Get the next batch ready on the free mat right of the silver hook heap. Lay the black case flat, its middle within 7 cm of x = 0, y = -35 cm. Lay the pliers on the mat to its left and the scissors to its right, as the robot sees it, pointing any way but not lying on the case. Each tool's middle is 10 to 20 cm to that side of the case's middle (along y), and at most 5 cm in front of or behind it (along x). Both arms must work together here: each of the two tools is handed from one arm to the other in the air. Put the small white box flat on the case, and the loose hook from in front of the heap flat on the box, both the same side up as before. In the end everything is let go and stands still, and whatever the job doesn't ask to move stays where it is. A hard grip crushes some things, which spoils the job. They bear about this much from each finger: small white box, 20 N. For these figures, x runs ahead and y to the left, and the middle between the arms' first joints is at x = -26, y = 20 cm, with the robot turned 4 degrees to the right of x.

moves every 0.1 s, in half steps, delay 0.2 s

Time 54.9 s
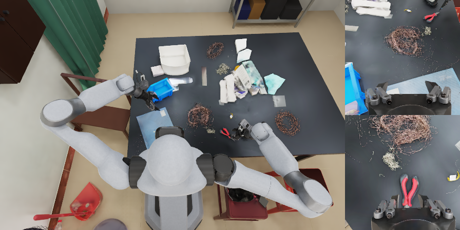C563 R592789365475591533561488579043e629691257 L475751400555584506510500401082e381654329

R459500498491454488500
R457500499492452490500e516524562
R459500498492452490500e513526565
R458500501492454490500
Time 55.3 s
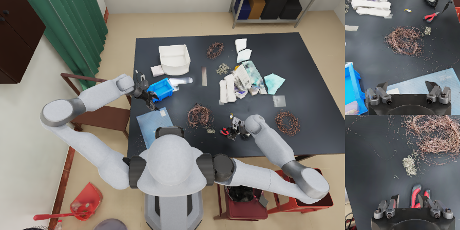C563 R582790363474595516524491597043e633694271 L475751400555584506510500401082e381654329

R457502499491454488500
R461508499494458489500
R465516498495462491500
R475530496493472494500
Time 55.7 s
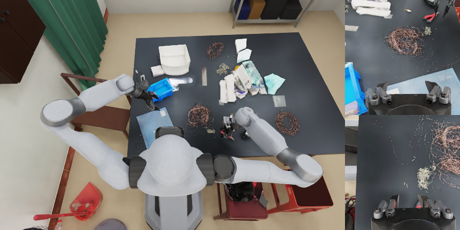C563 R574791363479598502491496600043e634697286 L475751400555584506510500401082e381654329

R482540498494482496500
R493534498497492497500
R496524499
R500512500
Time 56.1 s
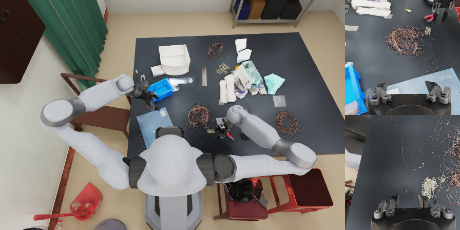C563 R570797362483598496477500597043e634697296 L475751400555584506510500401082e381654329

hold
hold
hold
R498502501503498501475
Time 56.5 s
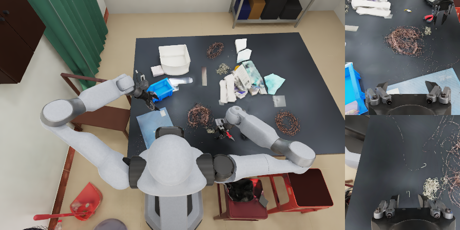C563 R570799362483598496477500597043e634698297 L475751400555584506510500401082e381654329

R498504501501500502475
R499508498500500500483
R498512501500498500495
R497510499
